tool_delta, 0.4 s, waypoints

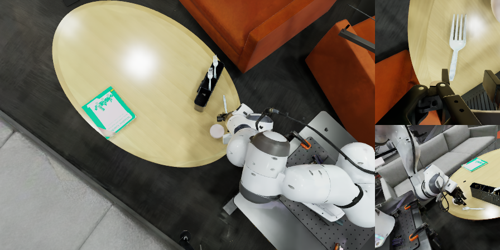R 201 1446 389, -4 89 45, -100 0 -10, 46. Camera 1536, 0 97 22, 100 0 0

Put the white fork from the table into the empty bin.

R525494563499501499501
